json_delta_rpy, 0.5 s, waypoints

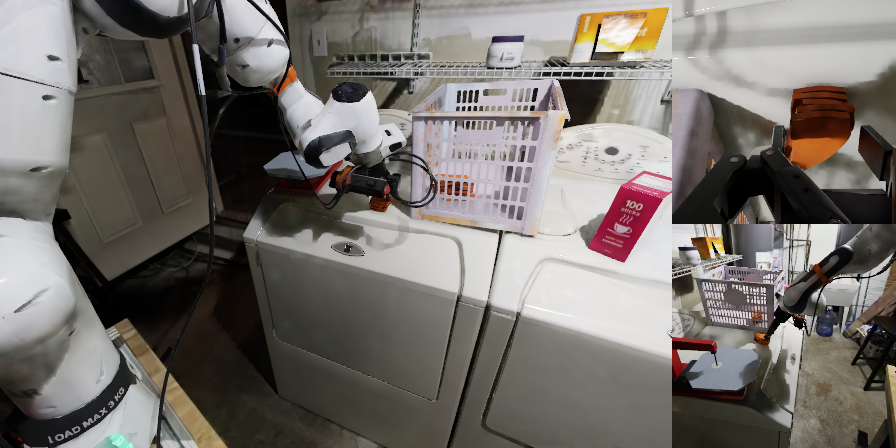R 710 4 45, 49 12 -86, -23 97 1, 58. Camera 44 -455 449, 62 58 -52, 67 -75 -4

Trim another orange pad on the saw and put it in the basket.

{"arm": {"position": {"x": 7.6, "y": 0.3, "z": -4.5}, "rotation": {"roll": -0.1, "pitch": -0.7, "yaw": 0.0}}}
